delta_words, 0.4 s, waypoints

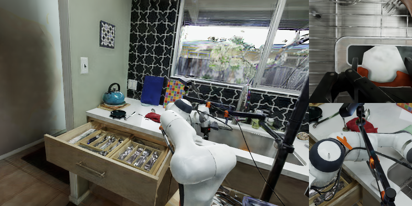R 514 636 1104, 27 96 -11, -36 -1 -93, 73. Camera 747, 3 28 96, 99 -11 0

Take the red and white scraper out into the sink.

R right 29 up 19 near 10 tipnear 2 cw 1 tipright 6 close 40
